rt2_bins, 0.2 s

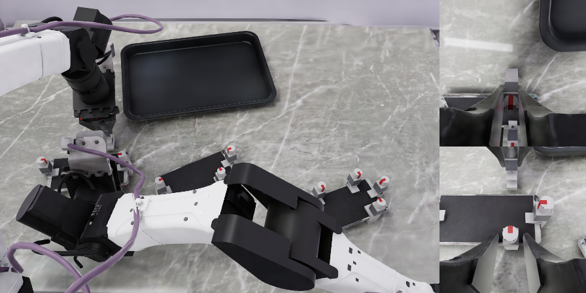R 272 220 43, 93 12 -35, 12 -99 0, 33. L 386 233 57, 30 3 -95, 11 -99 0, 16. Camera -116 2 711, 57 0 -82, 0 -100 0

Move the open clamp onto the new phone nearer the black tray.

0 131 131 135 134 121 125 255 134 128 130 128 121 130 255
